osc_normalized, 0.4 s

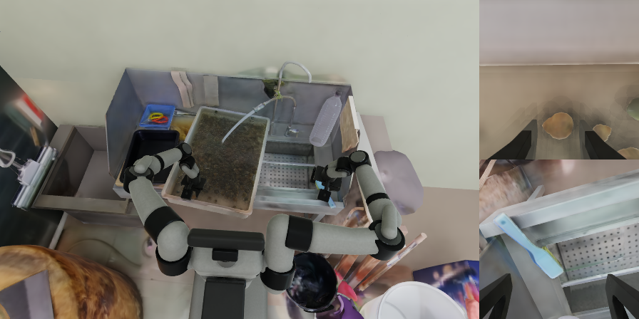R 328 -373 277, 0 -1 -100, 32 95 0, 70. L 327 184 115, -37 6 -93, 18 98 -1, 31. Camera -152 -21 1277, 51 0 -86, 4 -100 3

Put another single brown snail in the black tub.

[0.000, 0.000, 0.000, 0.000, 0.000, 0.000, -0.55, -0.002, -0.005, -0.006, 0.012, 0.006, -0.013, 1.00]
